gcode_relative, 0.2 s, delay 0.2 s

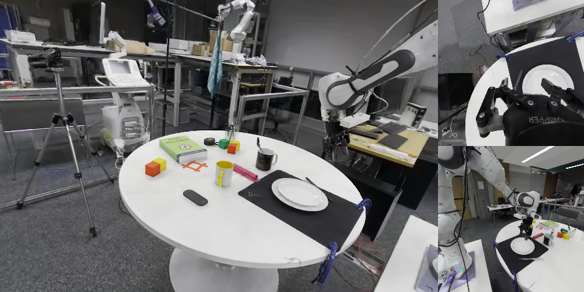R 451 -135 208, -36 -10 -93, 18 97 -17, 86. Camera 172 861 576, 65 -66 -38, -67 -73 11

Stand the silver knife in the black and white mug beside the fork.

G91 G1 X28.0 Y-21.8 Z-34.5 A2.8 B0.3 C-5.1 S85.7
